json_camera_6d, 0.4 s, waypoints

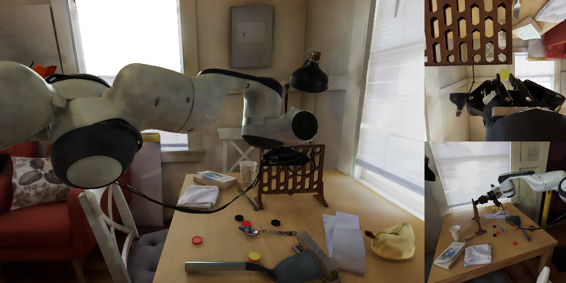R 209 -14 841, -2 7 100, -100 2 -2, 31. Camera 458, -3 -98 -22
{"arm": {"position": [0.209, -0.014, 0.841], "rotation": [0.019, 0.997, -0.068, -1.000, 0.018, -0.017], "gripper": 0.031}}

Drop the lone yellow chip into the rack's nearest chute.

{"arm": {"position": [0.213, -0.002, 0.845], "rotation": [0.028, 0.998, -0.063, -1.000, 0.028, -0.006], "gripper": 0.021}}
